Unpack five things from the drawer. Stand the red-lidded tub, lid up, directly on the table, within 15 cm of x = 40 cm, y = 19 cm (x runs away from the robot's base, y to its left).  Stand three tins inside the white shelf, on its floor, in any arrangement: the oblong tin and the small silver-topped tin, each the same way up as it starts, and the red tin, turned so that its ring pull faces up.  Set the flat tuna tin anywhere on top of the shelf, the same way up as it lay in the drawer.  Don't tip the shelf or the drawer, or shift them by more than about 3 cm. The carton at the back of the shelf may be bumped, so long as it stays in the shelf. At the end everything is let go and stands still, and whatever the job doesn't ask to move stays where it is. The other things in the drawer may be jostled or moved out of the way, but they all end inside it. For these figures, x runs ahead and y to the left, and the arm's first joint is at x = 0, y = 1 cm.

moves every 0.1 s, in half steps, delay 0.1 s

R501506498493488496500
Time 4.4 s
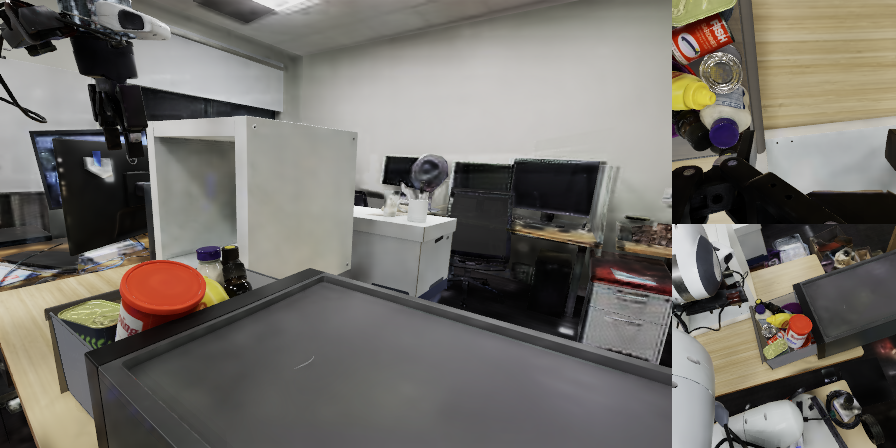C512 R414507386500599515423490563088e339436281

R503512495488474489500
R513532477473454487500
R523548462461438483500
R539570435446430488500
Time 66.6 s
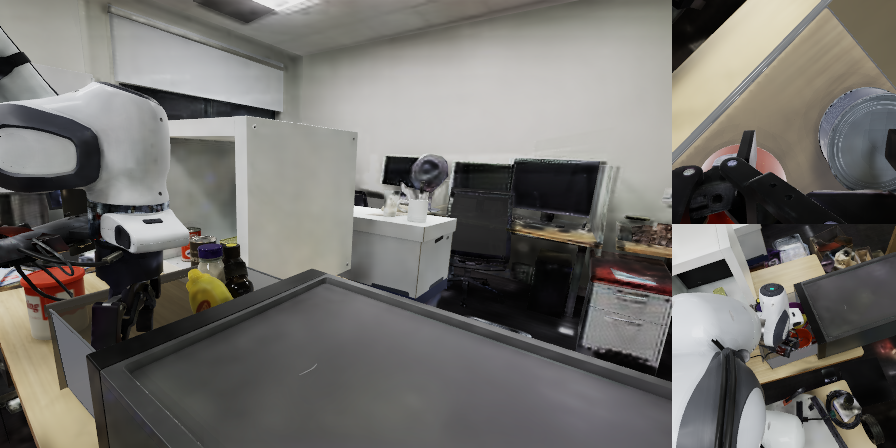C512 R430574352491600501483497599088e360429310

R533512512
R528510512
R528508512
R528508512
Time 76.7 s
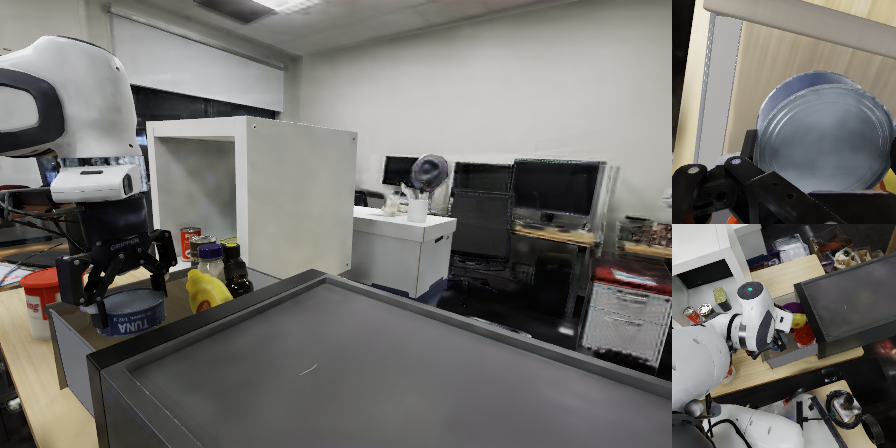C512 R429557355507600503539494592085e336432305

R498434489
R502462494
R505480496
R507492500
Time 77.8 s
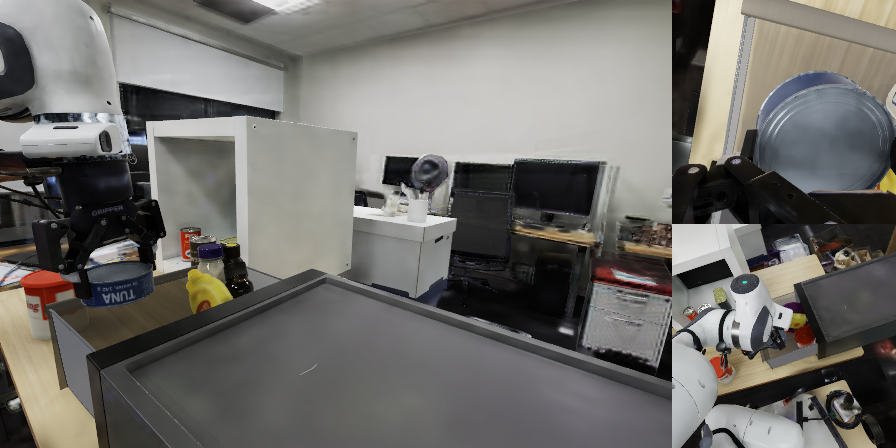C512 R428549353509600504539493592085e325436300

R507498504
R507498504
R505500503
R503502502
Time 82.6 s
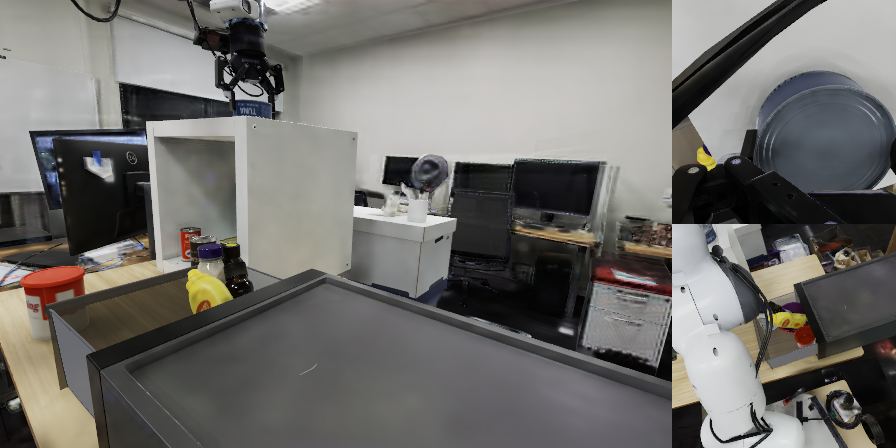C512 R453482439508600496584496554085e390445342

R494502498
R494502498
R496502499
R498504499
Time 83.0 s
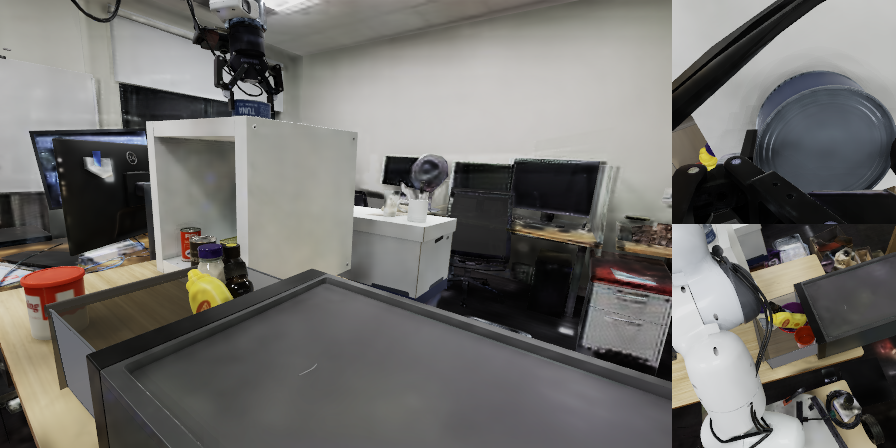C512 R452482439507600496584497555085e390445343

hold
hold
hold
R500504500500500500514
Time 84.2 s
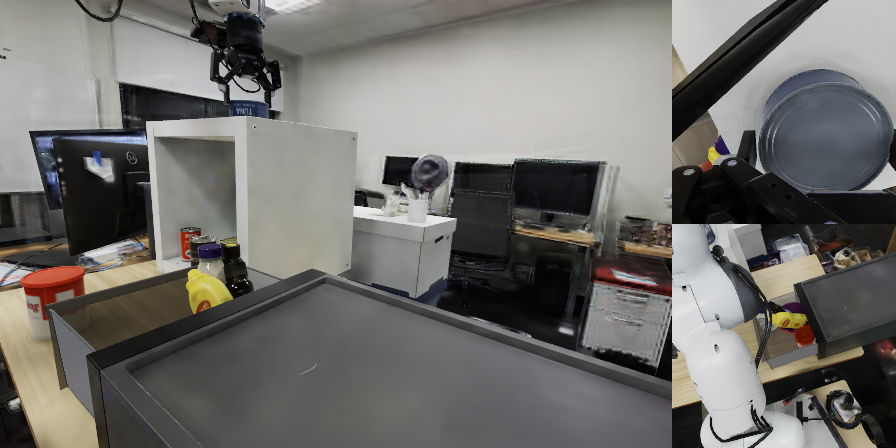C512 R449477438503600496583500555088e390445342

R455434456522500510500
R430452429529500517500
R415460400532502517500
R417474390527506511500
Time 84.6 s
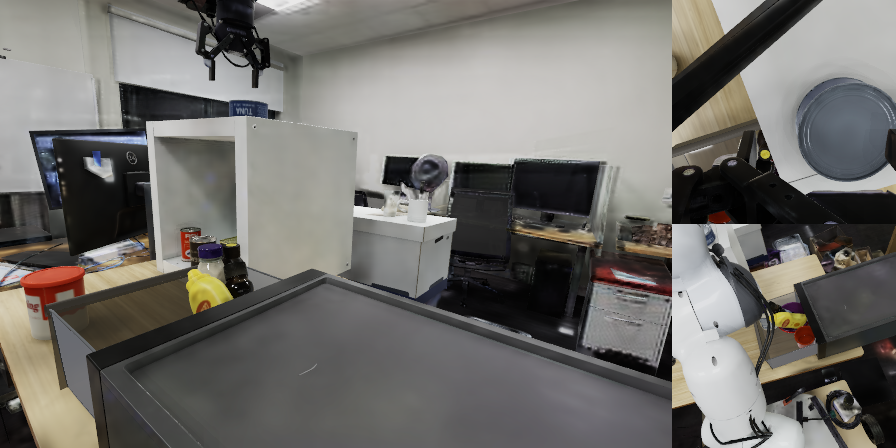C512 R440466434488599511581503558088e384440336

R422490393523510506500
R446506411514512500500
R466514429512512496500
R490516450507510493500
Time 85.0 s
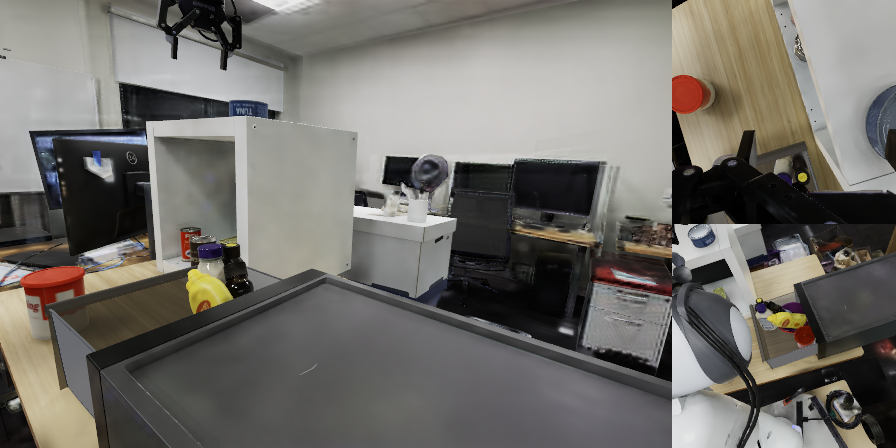C512 R428463424481596519581504558088e368432324

R504514469506508492500
R512510479506508492500
R516506487504508493500
R518502488504508493500
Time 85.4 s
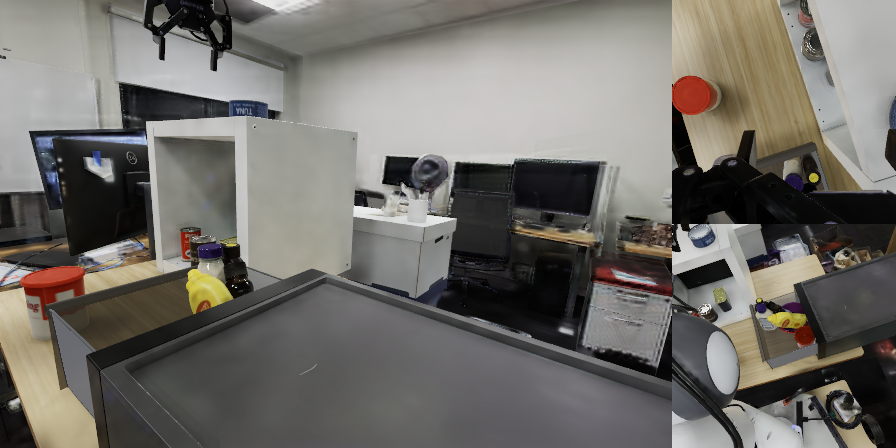C512 R426465420481596521582504558088e361430322

R517498489504508491500
R512496489503506492500
R506496492502504494500
R501498496
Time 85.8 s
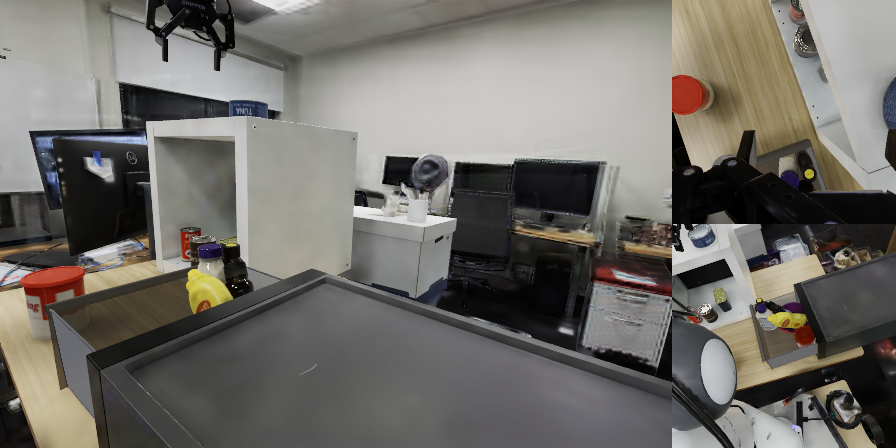C512 R428465419484596523583501555088e359430321

hold
hold
hold
R502500504
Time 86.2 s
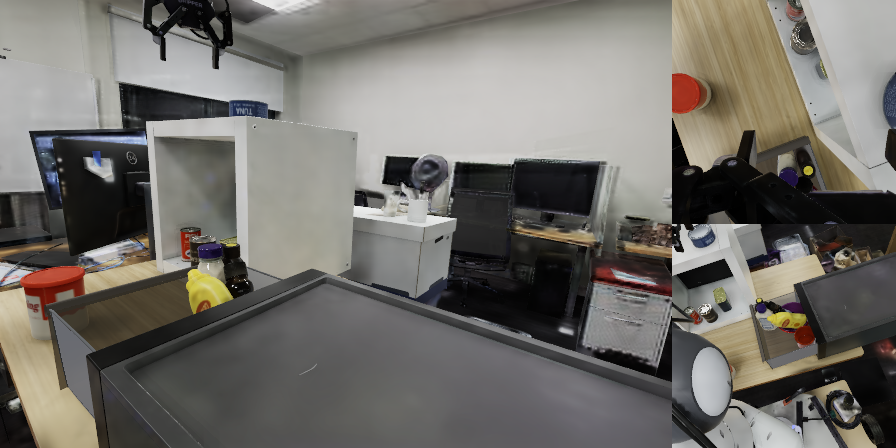C512 R428465418486596523584499555088e357430320

R502500504
R502500504
R502500504
R502500504
R502498504
R501498503
R501496503
R501496503
R501496503
R501496503
R501496503
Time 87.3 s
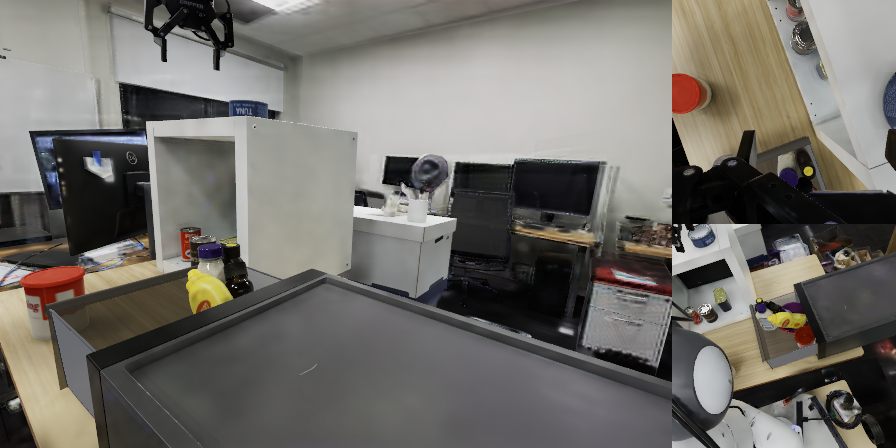C512 R428465418485596523584500555088e357430321

hold
hold
hold
R496502499
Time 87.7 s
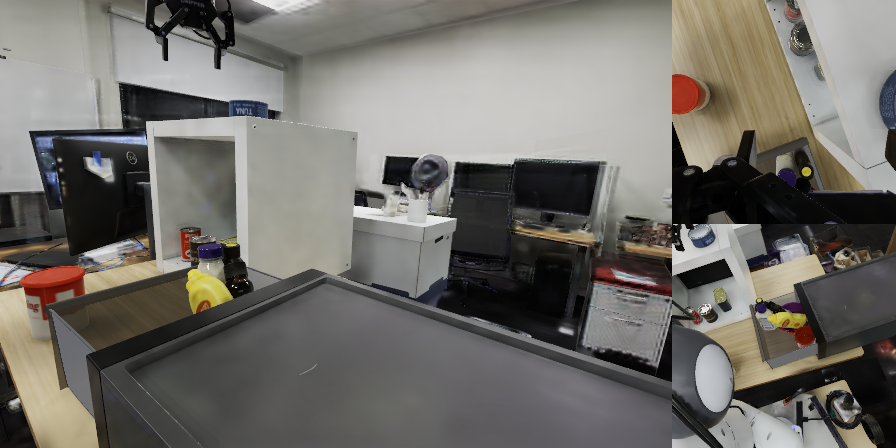C512 R428465419485596524584500555088e358430321

R496502499
R496502499
R496502499
R496502499
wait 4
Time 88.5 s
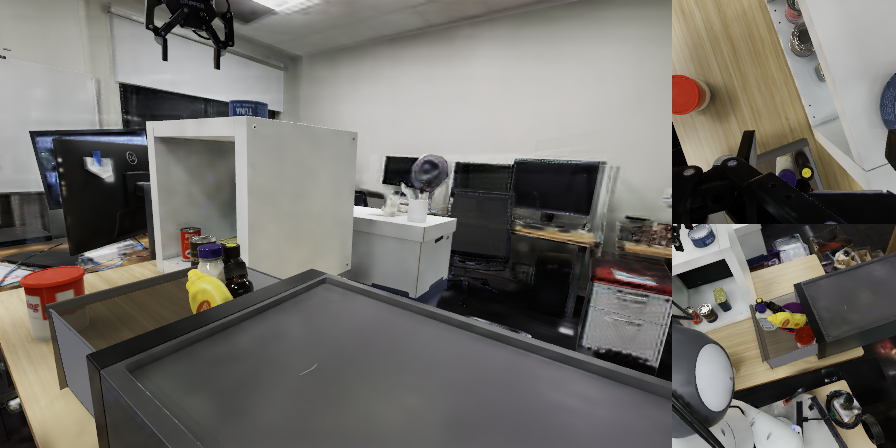C512 R428465419485596523583500555088e358430321

hold
hold
hold
hold
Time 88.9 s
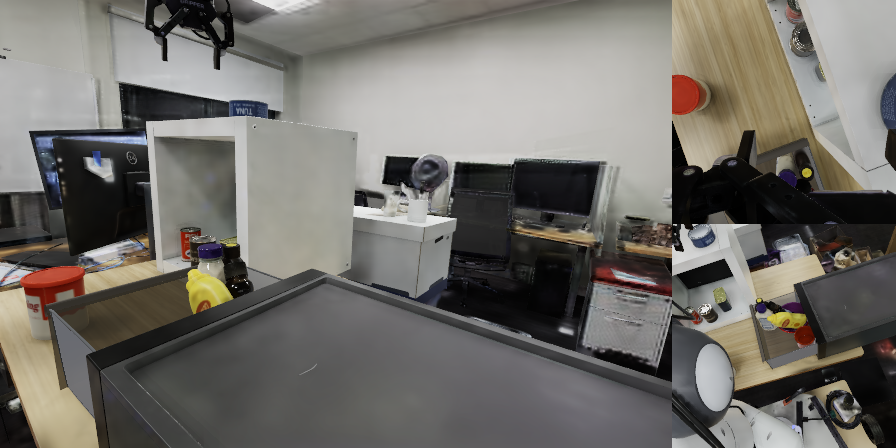C512 R428465419485596523583500555088e358430321

done
